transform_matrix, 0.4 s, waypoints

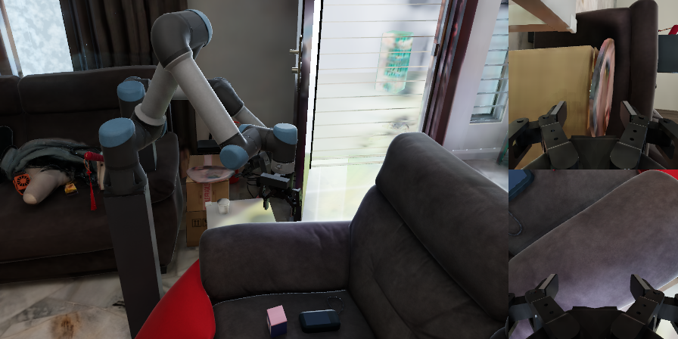R 521 -455 717, -5 -3 -100, -82 57 3, 85. L 475 382 451, -96 -15 -25, -24 -4 97, 64. Camera 238 -1575 1467, 15 88 -46, 98 -17 0
right matrix: -0.568 -0.821 -0.053 0.521 -0.821 0.570 -0.026 -0.455 0.052 0.029 -0.998 0.717; gripper: 0.085
left matrix: 0.155 -0.243 -0.958 0.475 -0.988 -0.040 -0.150 0.382 -0.002 0.969 -0.246 0.451; gripper: 0.064

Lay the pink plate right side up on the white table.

left matrix: 0.192 -0.250 -0.949 0.460 -0.981 -0.051 -0.186 0.376 -0.002 0.967 -0.255 0.455; gripper: 0.005
